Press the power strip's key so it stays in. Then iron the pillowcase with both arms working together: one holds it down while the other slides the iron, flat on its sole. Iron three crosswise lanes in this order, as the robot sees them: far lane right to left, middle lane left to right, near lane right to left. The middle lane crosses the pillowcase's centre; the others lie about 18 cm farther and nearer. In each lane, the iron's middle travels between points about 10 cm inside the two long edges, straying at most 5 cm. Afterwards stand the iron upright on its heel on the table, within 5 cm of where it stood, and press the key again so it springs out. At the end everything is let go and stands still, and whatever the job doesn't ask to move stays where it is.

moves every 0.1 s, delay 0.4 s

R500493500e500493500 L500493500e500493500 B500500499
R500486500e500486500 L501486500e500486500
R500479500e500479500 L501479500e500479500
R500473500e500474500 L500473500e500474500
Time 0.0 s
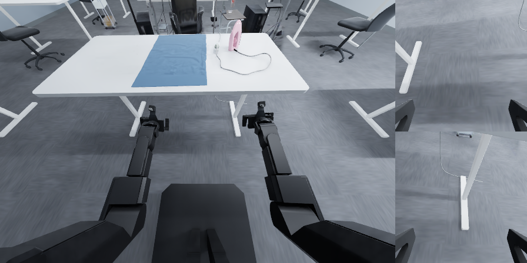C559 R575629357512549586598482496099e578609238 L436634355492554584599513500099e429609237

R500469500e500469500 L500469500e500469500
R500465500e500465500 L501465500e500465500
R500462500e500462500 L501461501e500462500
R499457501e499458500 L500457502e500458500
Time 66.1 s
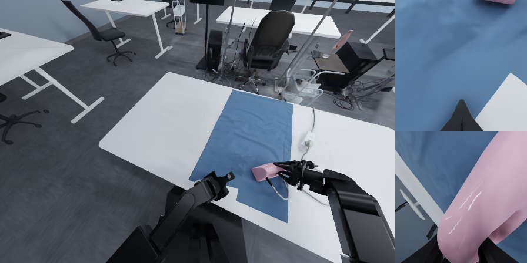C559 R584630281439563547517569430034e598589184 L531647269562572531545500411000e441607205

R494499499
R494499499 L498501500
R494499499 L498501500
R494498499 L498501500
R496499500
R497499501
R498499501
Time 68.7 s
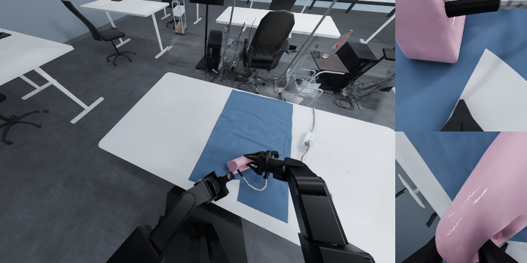C559 R550630292431558543520572434034e587601197 L530647269562573531545500411000e441607205

R478495521502499499490
R487495516503499499490
R491497514502499498490
R493498514501500497490
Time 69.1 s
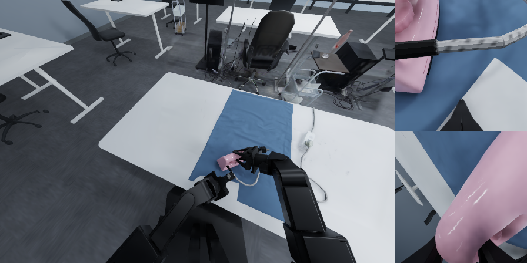C559 R538630296430559541521572434034e582604203 L530647269562573531545500411000e441607205

R490497516
R493498513
R497498512501500498490
R499499511501500497490
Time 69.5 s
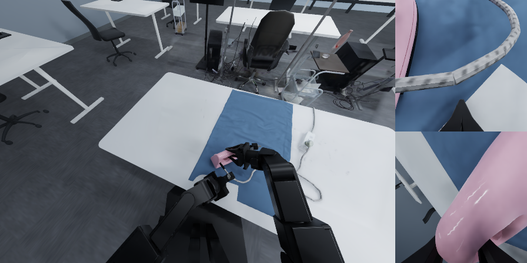C559 R531629300429559539524571434034e579606209 L530647269562573531545500411000e441607205

R499499512501500497490
R499499510
R500499510
R501500510500501497490
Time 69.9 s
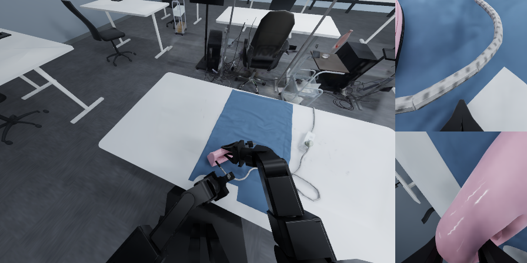C559 R527629302429560538525571434034e577607212 L530647269562573531545500411000e441607205

R501500510499501496490
R502500509500501497490
R504500507
R507501506
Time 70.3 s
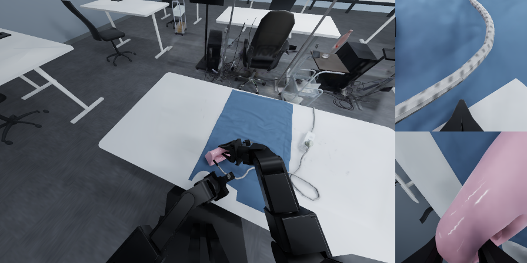C559 R525630303429561536526570433034e576608215 L530647269562573531545500411000e441607205

R507501506
R507501506
R507501506
R507501505
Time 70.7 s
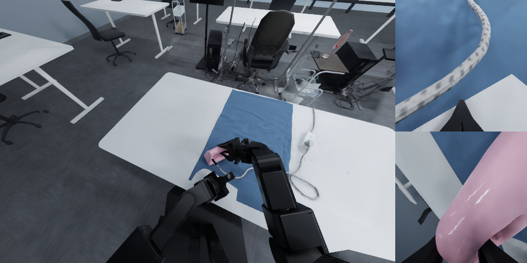C559 R524629303430562536527569433034e576608217 L530647269562573531545500411000e441607205

R505501504
R505501502
R504500502
R503500501
R503500501
R502500501
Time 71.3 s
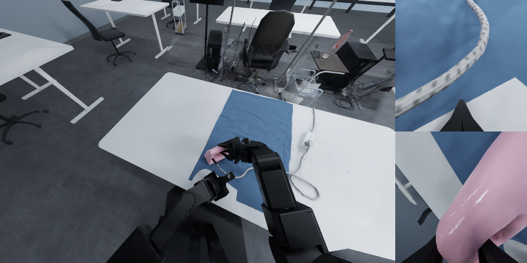C559 R524630304430562536527569433034e576608217 L530647269562573531545500411000e441607205

hold
hold
hold
R504495500501500499490 L498497500
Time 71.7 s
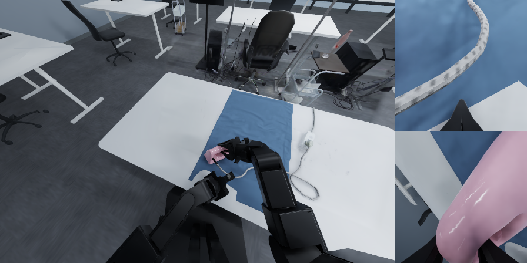C559 R524630305431562537527569433034e576608218 L530647269562573531545500411000e441607205

R506491501 L497494501
R513480502502499496490 L494484502
R519469503504499494490 L492474503
R524465503508498493490 L488467508502499497514
R524464501510496493490 L486463512504498496512
R517473498508496495490 L487469512504499497511
R521480497508497494490 L487472511504499497523
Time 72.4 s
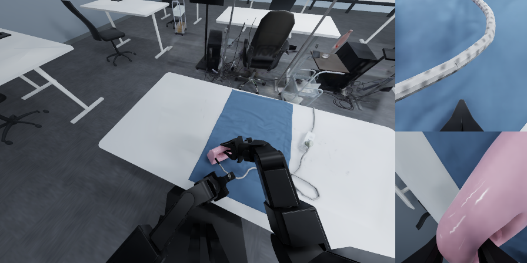C559 R532628305437568536530565430034e580607219 L529646268559576527544498410000e440607205

R525484495508497493490 L484474512504499497523
R532486491507497491490 L481473514504499497514
R522490491505498494490 L486477513504499498500
R519489492505497495490 L487476515504499497524
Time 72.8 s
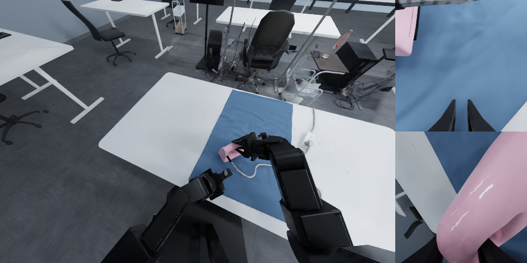C559 R542621305443571541538567436034e591603220 L524639270559576528544498410021e437606205

R522487492506497493490 L486474514504500496523
R533488491507497490490 L479473516505500498514
R523489493506498493490 L485477513505500498500
R519490492505498494490 L488475513505499497524
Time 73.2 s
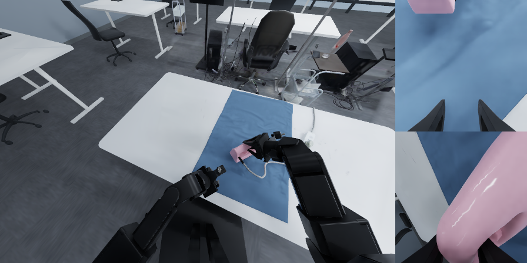C559 R553620303450574544546566440034e600599215 L519636272560575527545496411044e432606206

R522489492506496493490 L486475512504500497523
R534488492507497490490 L481473515505500498513
R524490494505499493490 L485477513505500498500
R520491493504498494490 L491477510505500497521
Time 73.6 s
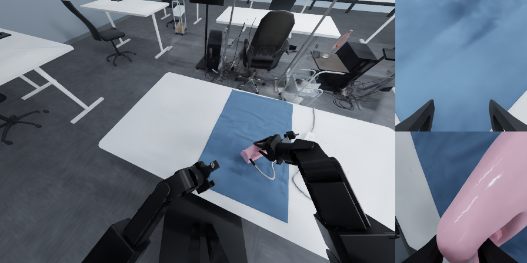C559 R565619301458577547554563444034e607593210 L513633275560575527545497411067e428605208

R523490493505497493490 L492477508504500497521
R536490492506498490490 L488476510504500498512
R524493493504499493490 L491478509504500498500
R522496492503499493490 L495481508505500498500
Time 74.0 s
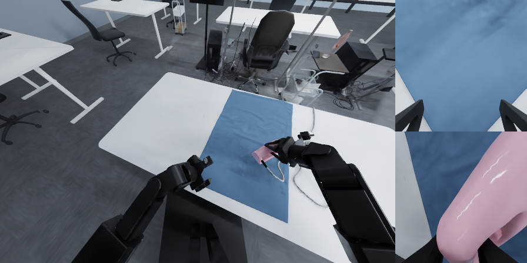C559 R576617299466578552561560449034e612588203 L507629277560575528545497411088e424603210

R525494493505497492490 L498482505504501497500
R537492492505499489490 L497481505504501497500
R527495493502500493490 L497482506505500498500
R523495494503499493490 L499483505504500498500
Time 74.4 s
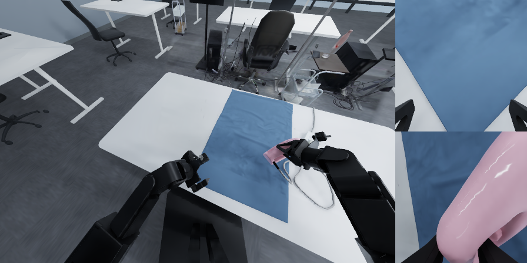C559 R588615297474578556569556454034e616582196 L504627279559576528546498411099e421603211

R525492495505497492490 L501484503504501497500
R536493492505498490490 L502484503504501497500
R526496494502499493490 L501484504504500497500
R525496494502500493490 L501484504504500497500
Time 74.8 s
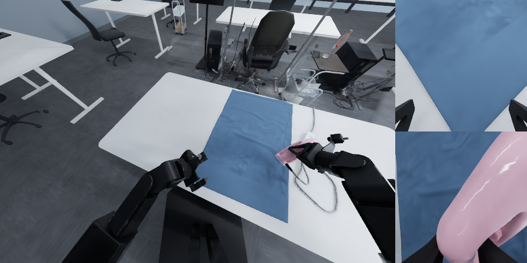C559 R600614295483578561575550457034e618576190 L502627280559576528545498411099e420602211

R527492495505498491490 L501488502503500498500
R537492493505499489490 L500493501
R526496493502500493490 L500497500
R524496495503499493490
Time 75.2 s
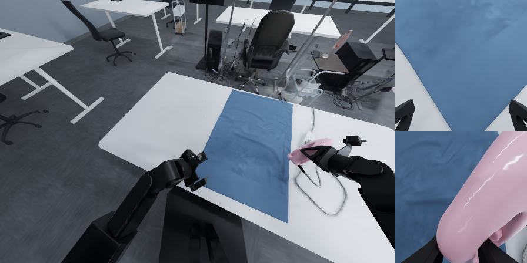C559 R612613293491576564581544460034e620571185 L503624280560574529545499411099e420602211

R527493498506497491490
R538494496505499489490
R526497496502500493490
R524500500502500493490
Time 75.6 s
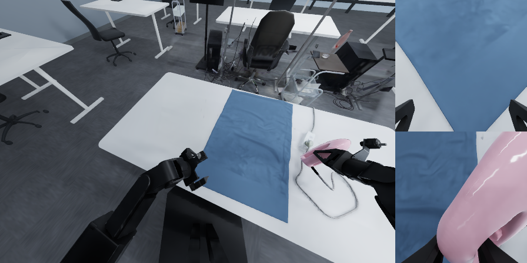C559 R624612291499573568586536463034e621566181 L503623281561573530545500411099e420602211

R526499506505497490490
R534499506505498489490
R537502508505500489490
R536504513506500489490
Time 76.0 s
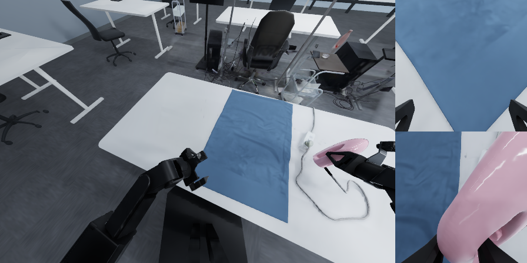C559 R636612289507569572590527465034e622564180 L503623281561573531545500411099e420602211

R532506517506499489490
R529509519505498489490
R528511520505498490490
R529512521505499490490
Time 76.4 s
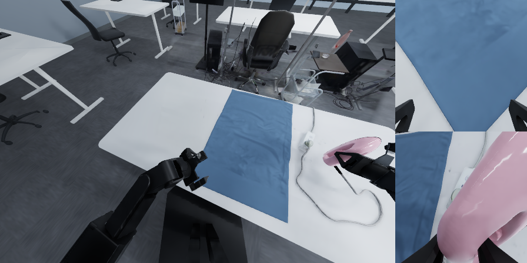C559 R650614291518561577594514468034e624563182 L503623281561573531545500411099e420602211

R520506515504499493490
R519507515504499494490
R521509519505498491490
R524509522504499491490
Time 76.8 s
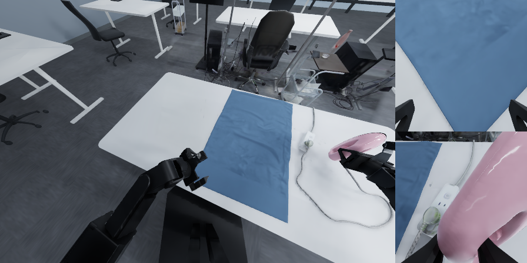C559 R662619298525551582595500470034e627565190 L503623281561573531545500411099e420602211

R519504514503500494490
R512505510502499496490
R507508509502499497490
R506508510502499497490
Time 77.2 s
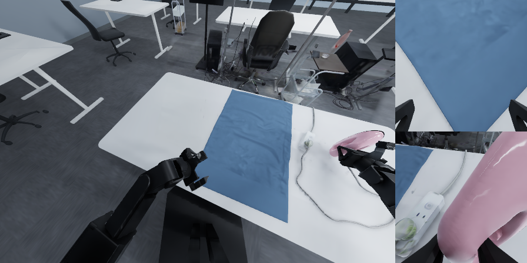C559 R671624303530544585595492471034e628568198 L503623281561573531545500411099e420602211

R505504510502499498490
R502501508
R500500506
R498499506
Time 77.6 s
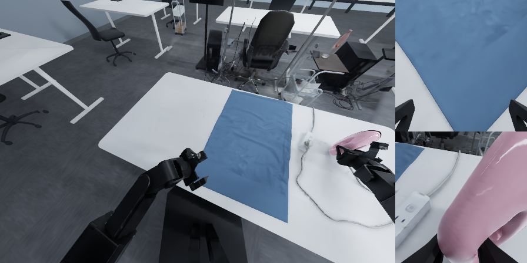C559 R675629305531541586595487471034e629570204 L503623281561573531545500411099e420602211

R497501507
R496502507
R496503506
R495503505
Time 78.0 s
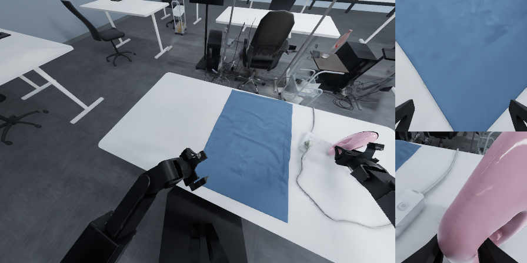C559 R676631305532541585595487471034e629571207 L503623281561573531545500411099e420602211

R495502504
R494502504
R493501504
R493501504
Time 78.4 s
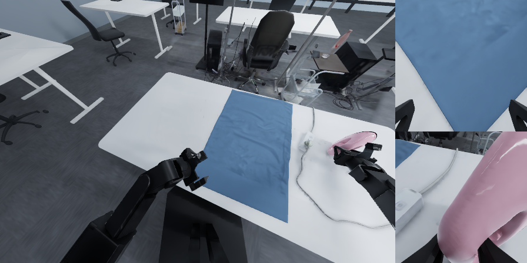C559 R677632306532540586595486471034e629571208 L503623281561573531545500411099e420602211

R493502503
R495500503
R496500503
R496500502
R496500502
R497500501
R498500501
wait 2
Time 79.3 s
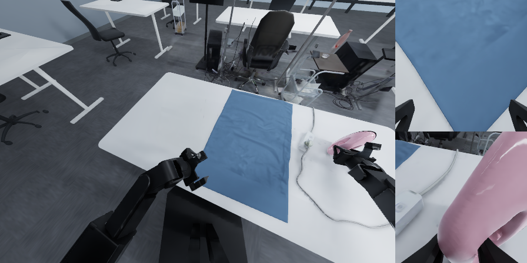C559 R676632307532540586595486471034e629571209 L503623281561573531545500411099e420602211

R499500500500500500514
R499500500500500500513
R500500500500500500512
R502502498
R502502497
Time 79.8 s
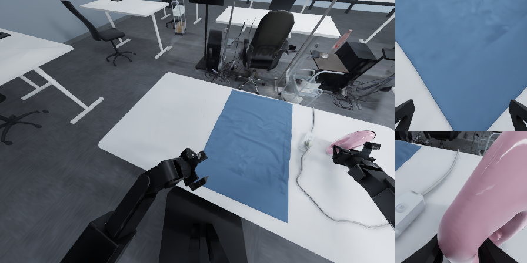C559 R676632307531539586595486472034e629571209 L503623281561573531545500411099e420602211

R502502497
R502502497
R500500493
R498497490
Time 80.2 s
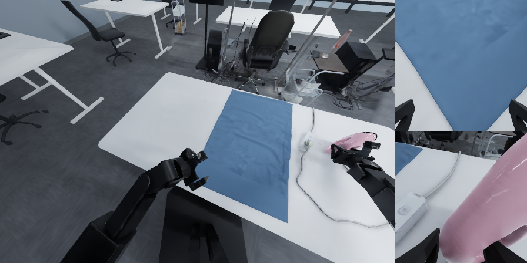C559 R675632308531539587595487472045e629571208 L503623281561573531545500411099e420602211

R494491481
R492485475
R487482474
R484481476500501501500
R478484486498503503500
R474486496497505505500
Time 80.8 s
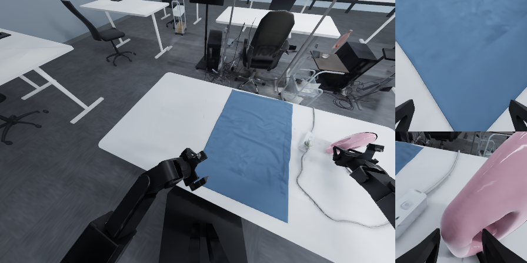C559 R674629302532539586595486472045e629569202 L503623281561573531545500411099e420602211

R466488510495507508500
R463489519494509509500
R460490526494510510500
R457491531494510511500
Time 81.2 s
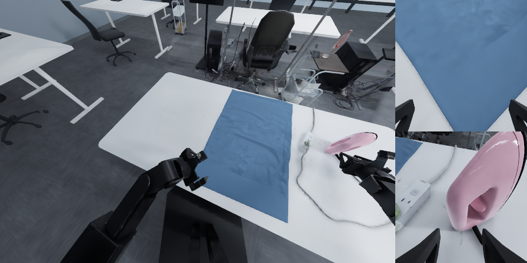C559 R669626294536546581593488466045e626568193 L503623281561573531545500411099e420602211

R462492531494509510500
R470494529493509509500
R482496528492510509500
R489497528493510509500
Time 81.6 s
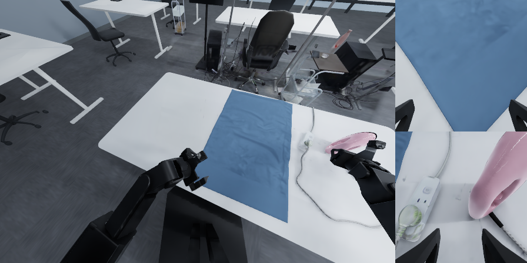C559 R658624299543562566586495449045e623573196 L503623281561573531545500411099e420602211

R496497519496506505500
R504500514495505503500
R508506507492507504500
R510501513494507503500
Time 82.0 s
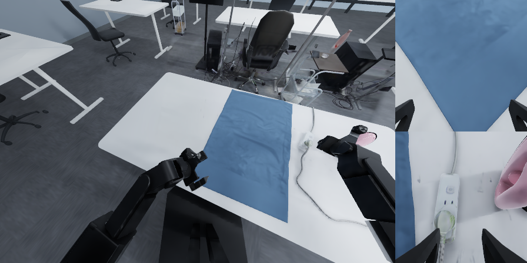C559 R649623310541575551578501437045e622580208 L503623281561573531545500411099e420602211

R511495512496505501500
R510498508496504501500
R509501505496504501500
R509499506496505501500
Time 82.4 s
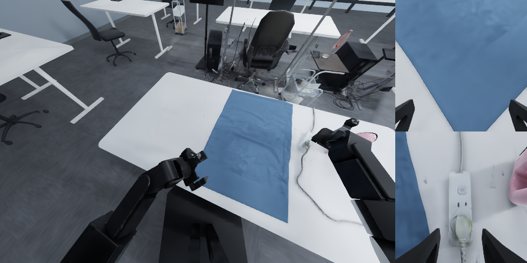C559 R648624315539582543572502431045e623581219 L503623281561573531545500411099e420602211

R509498505496505501500
R510498507497504501500
R510498503497502500500
R508499500
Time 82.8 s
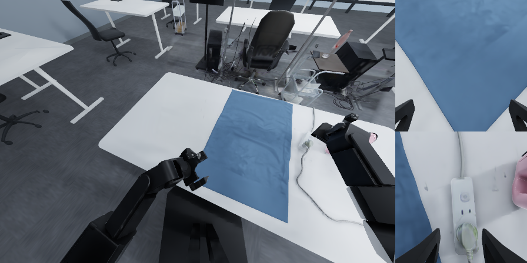C559 R649625318537585537568502427045e623581226 L503623281561573531545500411099e420602211

R507498497
R506498498
R506498498
R506498498
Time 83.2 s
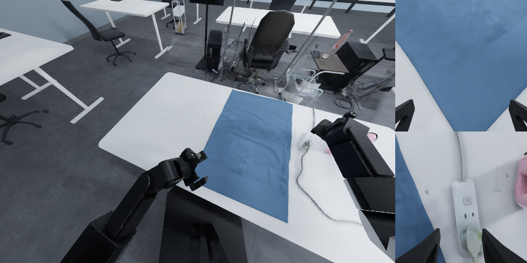C559 R650625320536587533566502425045e624580230 L503623281561573531545500411099e420602211

R505498499
R503499499
hold
hold
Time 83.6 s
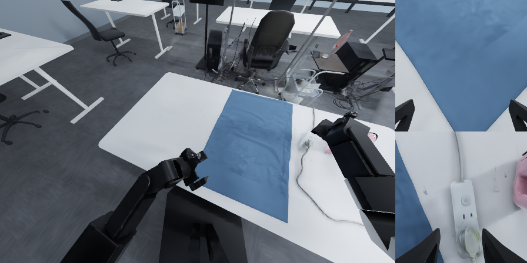C559 R651625320537587533566501425045e624580230 L503623281561573531545500411099e420602211

hold
R502504502499500500460
R504509504499500501460
R508517508497501504469
R508522509496501506489
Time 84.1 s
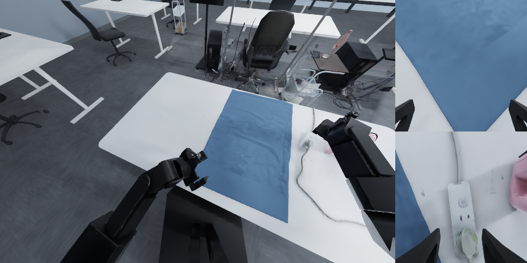C559 R651624320537587533566500425045e625580230 L503623281561573531545500411099e420602211

R505519506497501505500
R503518503498501504500
R500518504498501504500
R500516506498501504500
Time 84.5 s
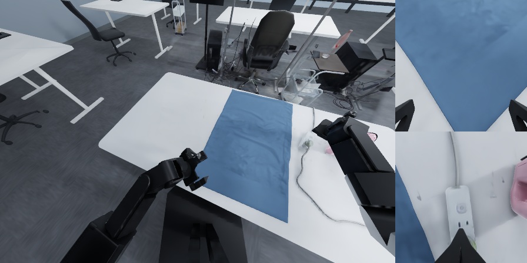C559 R655628322535589530566499425000e625579233 L503623281561573531545500411099e420602211

R496515506498500505500
R495515504499500505500
R494512503500500504500
R493511503499500503500
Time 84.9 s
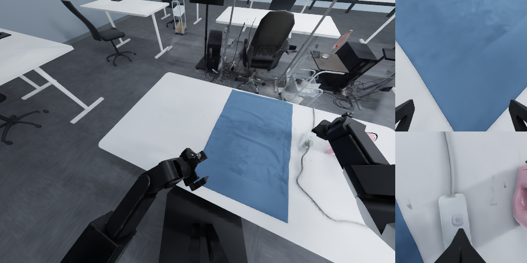C559 R659632324534590527565498424000e625579237 L503623281561573531545500411099e420602211

R493511505499500504500
R493512506499500504500
R493512504500500504500
R492510503500500503500
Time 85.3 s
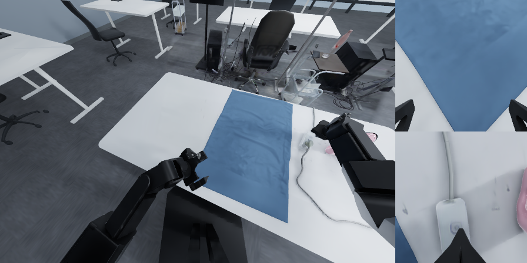C559 R660635324532591525565498424000e624578240 L503623281561573531545500411099e420602211

R491507502
R491505503
R490505503
R490505503
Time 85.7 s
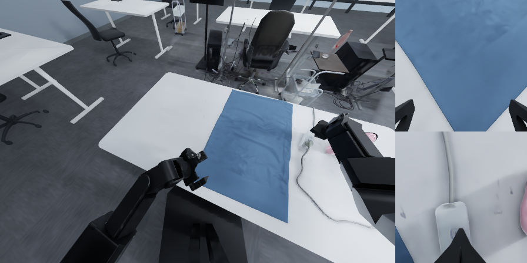C559 R660637325530592524565498424000e624578242 L503623281561573531545500411099e420602211

R492504503
R496501502
R499499502
hold
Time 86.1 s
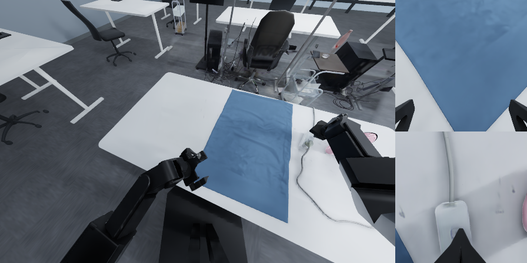C559 R659638325529593524565498424000e624578242 L503623281561573531545500411099e420602211

R500502500
R501506499
R501508498
R502510497
R502509498
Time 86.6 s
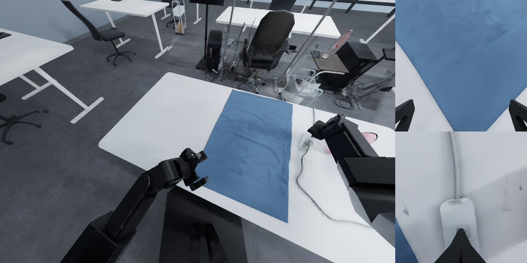C559 R658639326529593524565500424000e623579243 L503623281561573531545500411099e420602211

R502509497
R500509495
R500508494
R499508494
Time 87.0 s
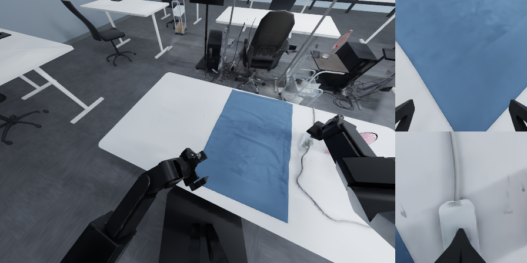C559 R659640326529592525566500425000e623579243 L503623281561573531545500411099e420602211

R500508495
R499508495
R499508494
R499506495
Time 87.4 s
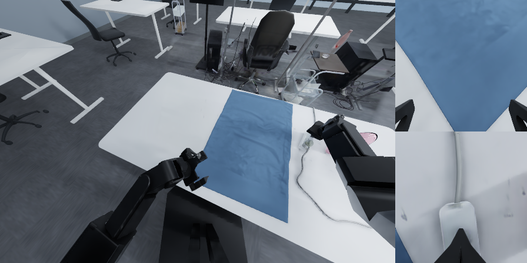C559 R659640327529592526566500425000e623579243 L503623281561573531545500411099e420602211

R499507495
R499507495
R499506495
R499506495
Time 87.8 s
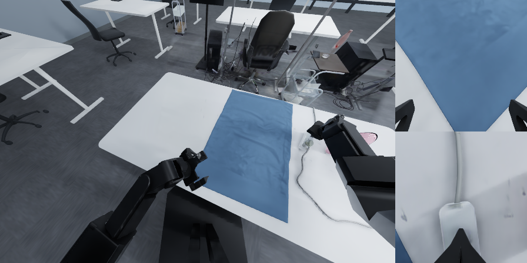C559 R659640327529592526566500425000e623579244 L503623281561573531545500411099e420602211

R499506495
R499506495
R499506495
R499506495
R499506495
R500501496
R502496496
R503483496
R505470496
R500460494503499496532
R495453494506499493532
R483455493507497492540
R477457492507497491540
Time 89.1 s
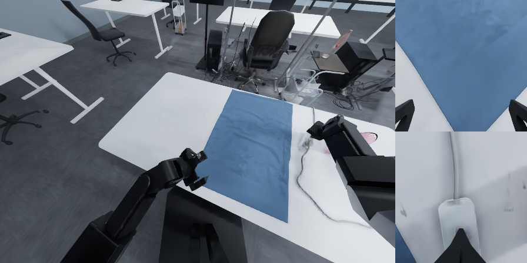C559 R657639324526594522565500424000e623579242 L503623281561573531545500411099e420602211

R479459493507497492540
R482461496507496493540
R491468498506497494531
R496474499505498495517
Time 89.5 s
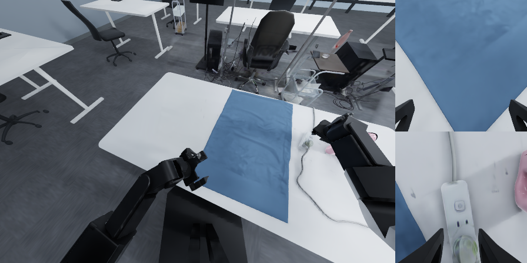C559 R651628319532591525563499422053e625578234 L503623281561573531545500411099e420602211

R502481500503499496505
R504484502502499496500
R506486502501500496500
R506486502502499497500
